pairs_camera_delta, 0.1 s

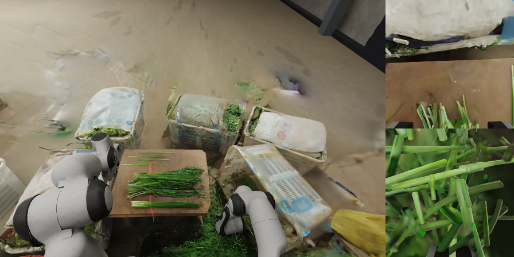R 250 704 1398, -3 71 70, 99 -7 11, 5. L -449 237 1070, -2 70 71, 1 -71 71, 60. Camera 1495, 2 -70 -71

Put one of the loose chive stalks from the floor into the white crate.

R: position x=+1 y=-1 z=-2 | L: position x=+0 y=+0 z=+0 rotation rx=+0.0 ry=+0.0 rz=-0.1 grip=+1
